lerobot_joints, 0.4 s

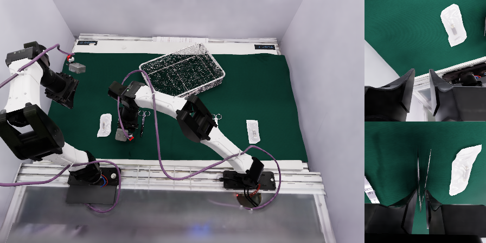R joints 62 148 133 -62 -23 -117, 236 212 20, -24 36 -90, 1 93 37, 15. L joints 22 86 79 -75 8 45, 240 406 163, 17 -8 -98, -40 -92 1, 28. Camera -185 -47 869, 45 1 -89, 3 -100 0
{"right_j1.pos": 62.0, "right_j2.pos": 147.9, "right_j3.pos": 133.4, "right_j4.pos": -62.4, "right_j5.pos": -22.6, "right_j6.pos": -117.3, "right_grip.pos": 17, "left_j1.pos": 22.4, "left_j2.pos": 85.7, "left_j3.pos": 78.6, "left_j4.pos": -75.3, "left_j5.pos": 7.9, "left_j6.pos": 45.1, "left_grip.pos": 32}

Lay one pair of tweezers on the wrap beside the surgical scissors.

{"right_j1.pos": 61.9, "right_j2.pos": 145.5, "right_j3.pos": 132.2, "right_j4.pos": -61.5, "right_j5.pos": -22.5, "right_j6.pos": -117.3, "right_grip.pos": 33, "left_j1.pos": 22.4, "left_j2.pos": 85.7, "left_j3.pos": 78.6, "left_j4.pos": -75.3, "left_j5.pos": 7.9, "left_j6.pos": 45.1, "left_grip.pos": 32}
